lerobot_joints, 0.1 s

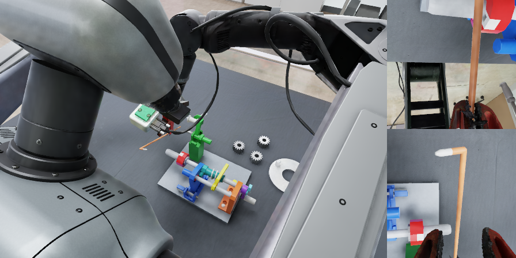R joints 58 170 -63 26 -69 -76, 263 51 302, -27 23 -93, 1 97 24, 22. L joints -37 153 -80 -30 80 -82, 339 79 198, -51 -31 -80, 28 -94 19, 3. Camera 4 -197 696, 57 33 -76, 50 -87 0
{"right_j1.pos": 57.7, "right_j2.pos": 170.3, "right_j3.pos": -62.6, "right_j4.pos": 25.8, "right_j5.pos": -68.6, "right_j6.pos": -76.4, "right_grip.pos": 26, "left_j1.pos": -36.6, "left_j2.pos": 152.8, "left_j3.pos": -80.3, "left_j4.pos": -30.3, "left_j5.pos": 79.9, "left_j6.pos": -82.0, "left_grip.pos": 4}

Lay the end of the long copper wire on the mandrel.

{"right_j1.pos": 53.6, "right_j2.pos": 171.2, "right_j3.pos": -60.8, "right_j4.pos": 21.9, "right_j5.pos": -68.1, "right_j6.pos": -73.0, "right_grip.pos": 25, "left_j1.pos": -36.6, "left_j2.pos": 152.8, "left_j3.pos": -80.2, "left_j4.pos": -30.3, "left_j5.pos": 79.9, "left_j6.pos": -82.0, "left_grip.pos": 0}
